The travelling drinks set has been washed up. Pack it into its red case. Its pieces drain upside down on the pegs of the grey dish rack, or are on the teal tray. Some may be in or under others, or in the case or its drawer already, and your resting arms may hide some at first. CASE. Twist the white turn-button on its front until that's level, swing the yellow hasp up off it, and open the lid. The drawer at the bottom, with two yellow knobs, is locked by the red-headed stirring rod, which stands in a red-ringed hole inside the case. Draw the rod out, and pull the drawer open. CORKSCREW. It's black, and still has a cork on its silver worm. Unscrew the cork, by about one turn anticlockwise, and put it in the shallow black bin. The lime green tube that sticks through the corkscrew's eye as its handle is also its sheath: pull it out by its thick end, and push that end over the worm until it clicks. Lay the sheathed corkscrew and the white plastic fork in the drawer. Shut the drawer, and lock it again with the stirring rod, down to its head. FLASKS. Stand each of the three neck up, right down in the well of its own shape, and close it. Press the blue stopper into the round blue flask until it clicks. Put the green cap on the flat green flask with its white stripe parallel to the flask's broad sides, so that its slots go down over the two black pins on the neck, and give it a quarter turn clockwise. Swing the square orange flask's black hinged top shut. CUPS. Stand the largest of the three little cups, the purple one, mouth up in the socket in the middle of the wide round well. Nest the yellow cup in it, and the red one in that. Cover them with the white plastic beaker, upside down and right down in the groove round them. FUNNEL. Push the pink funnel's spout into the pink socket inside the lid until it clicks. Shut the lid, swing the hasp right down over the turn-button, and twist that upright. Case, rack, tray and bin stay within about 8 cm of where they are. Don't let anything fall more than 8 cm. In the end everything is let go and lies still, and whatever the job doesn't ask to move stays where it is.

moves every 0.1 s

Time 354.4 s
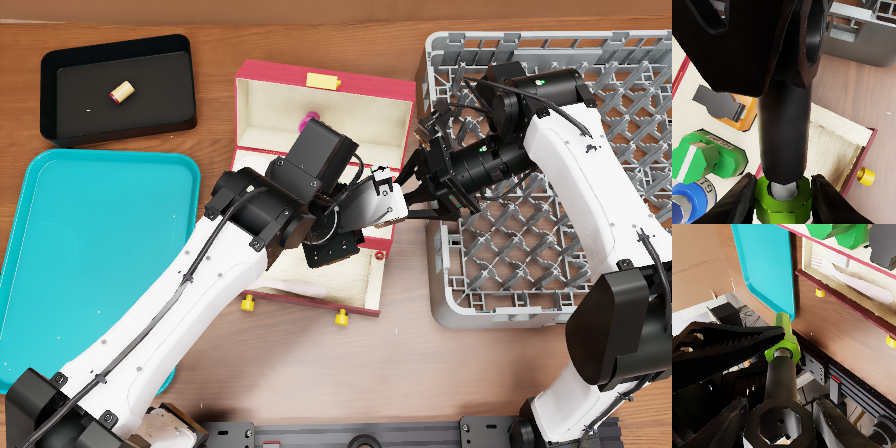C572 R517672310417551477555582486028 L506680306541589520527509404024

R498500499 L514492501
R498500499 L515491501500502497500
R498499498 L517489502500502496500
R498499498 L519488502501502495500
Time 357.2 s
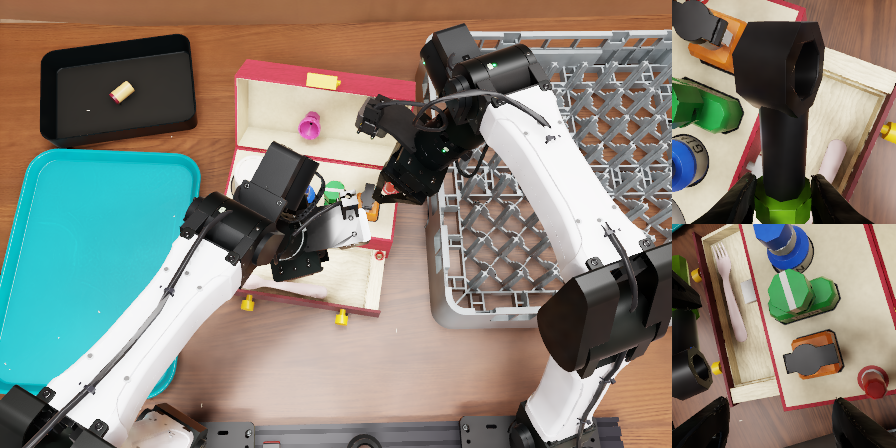C572 R517682323452587492536528589043 L493693304533592522517517403024

R522533540531469475494 L443564498510527538500
R520538531519482481500 L444563495507529539500
R519532522509492486500 L457559495503521530500
R518528512502497489500 L470553496501513520500
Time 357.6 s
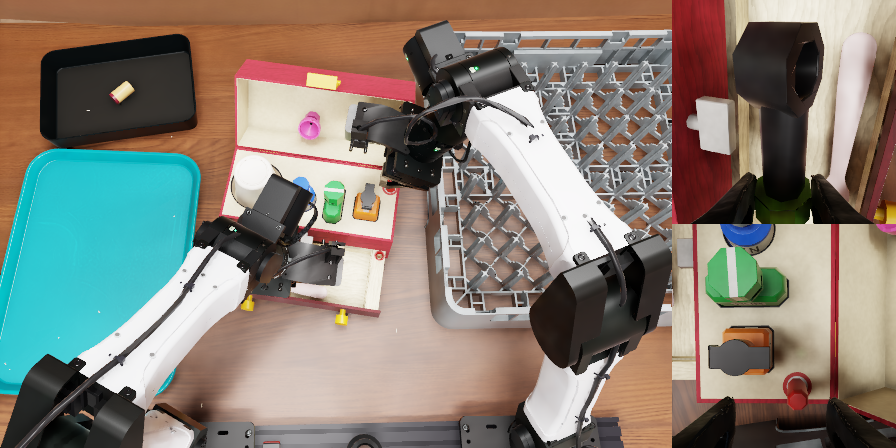C572 R519687330463593503517503598040 L480712304509597525487526404024

R515522509501499491500 L481541496500506512500
R513520509500501492500 L486533494498503508500
R513519509500502492500 L491524499499501505500
R513517509500502493500 L495519503500501503500
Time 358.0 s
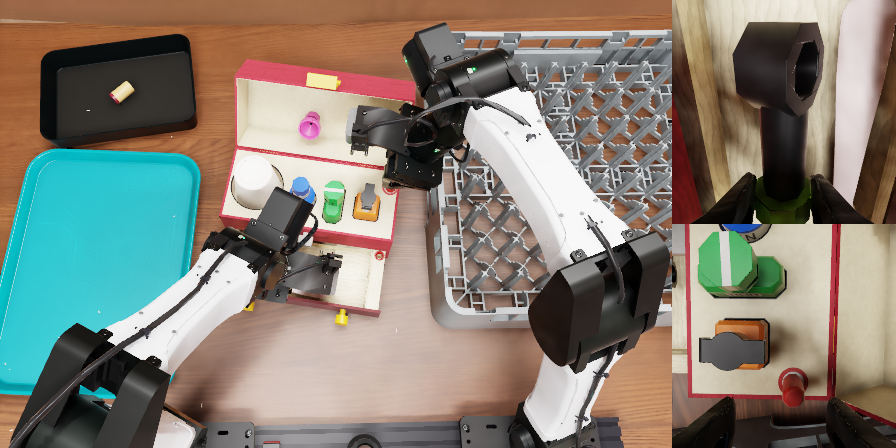C572 R520689331466594503516502599040 L479721305505596526483526405024

R511515507499502494500 L495514501
R508511504499501496500 L493511497
R505505503 L492509495498500503500
R504501502 L492508495
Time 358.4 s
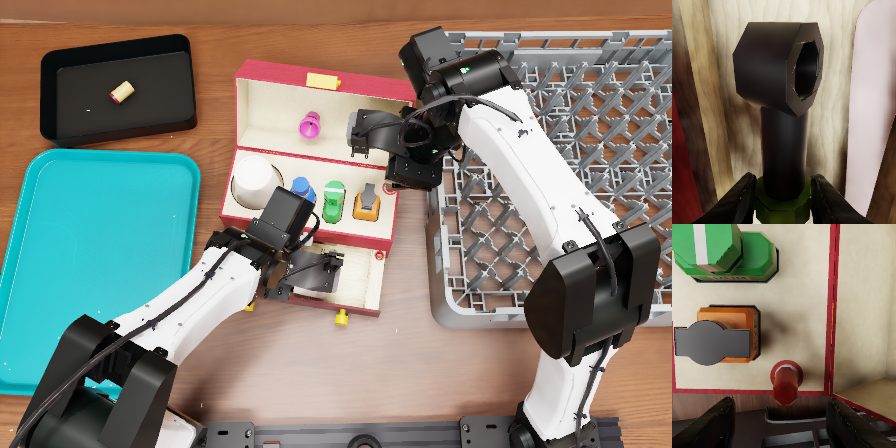C572 R521692331470595503516502599040 L479722306505596527482527405024

R502500502 L492508495
L492508495
L494506496
L496503498
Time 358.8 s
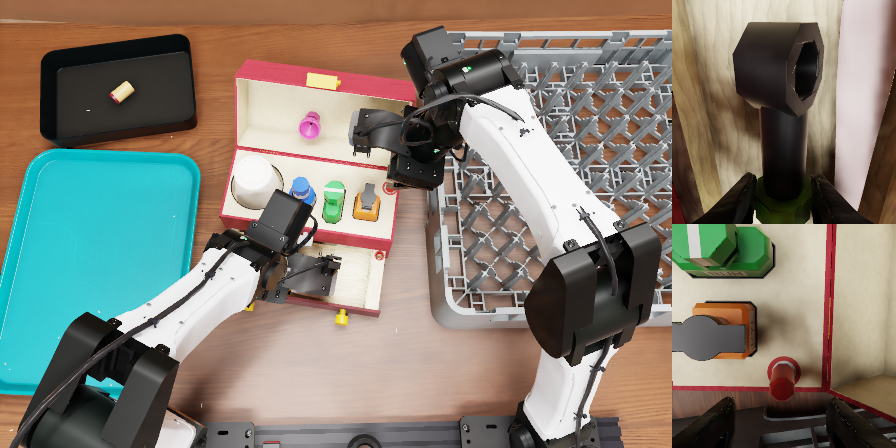C572 R522692332471596503516502599040 L478723304503597525482525405024

L498501499
hold
hold
hold
hold
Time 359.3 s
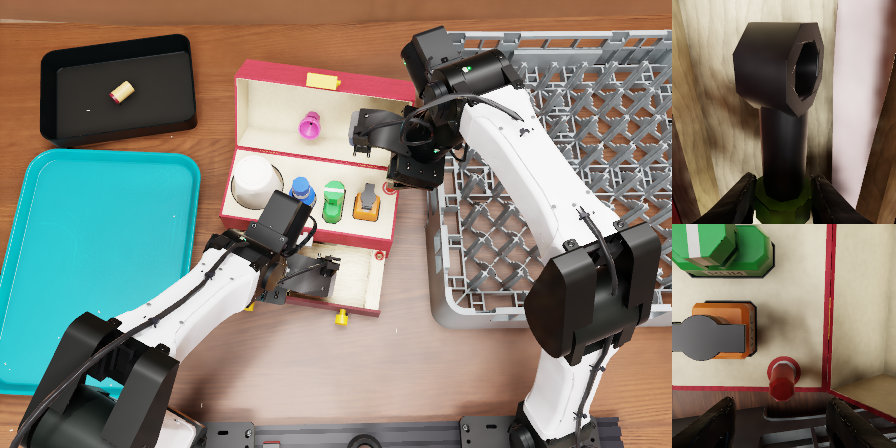C572 R522693332471596503516502599040 L477724304503597525482525405024

R500498500 L500500500500500500514
R501498500501501500500 L500500500500500500512
R501498500 L500500500500500500507
R501498499
